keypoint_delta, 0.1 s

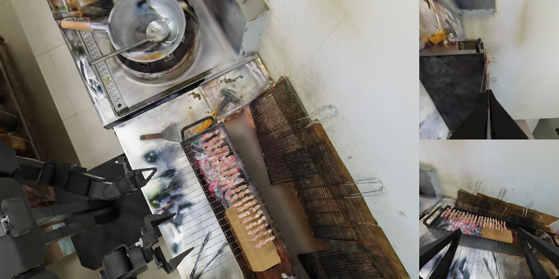R -83 755 -129, 85 33 41, 51 -29 -81, 99. L -217 1024 49, 88 -2 47, 0 -100 -5, 1. Camera 1289, -1 99 16, 100 1 0

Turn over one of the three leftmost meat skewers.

L500506500500509500499500500
